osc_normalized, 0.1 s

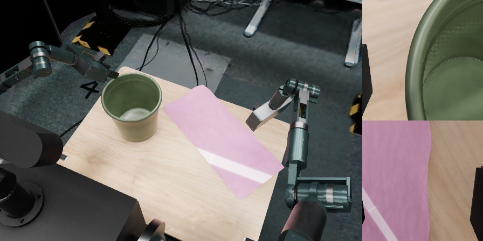R 655 -286 102, 8 16 -98, 87 -50 0, 44. L 555 259 247, 55 -35 -76, -41 -90 12, 48. Camera -42 -280 1126, 49 22 -84, 41 -91 0

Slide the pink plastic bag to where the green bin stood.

[-0.002, 0.001, -0.005, 0.000, 0.000, 0.000, -0.08, 0.005, 0.054, 0.006, 0.001, 0.006, 0.000, -0.20]
